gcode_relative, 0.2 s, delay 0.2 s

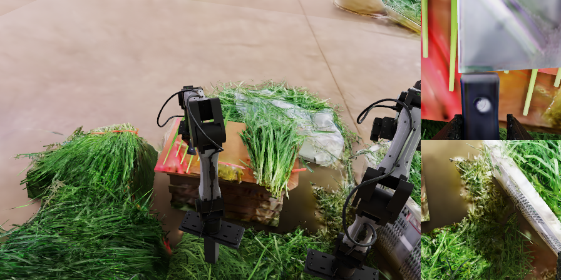R 273 -258 315, 49 -1 -87, -2 -100 1, 94. L 275 394 102, 12 8 -99, 26 -97 -5, 30. Camera -621 -27 976, 70 27 -65, 36 -93 0

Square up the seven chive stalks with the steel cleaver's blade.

T2 G91 G1 X-4.6 Y25.9 Z-11.2 A-0.1 B-0.4 C-0.1 S0.0
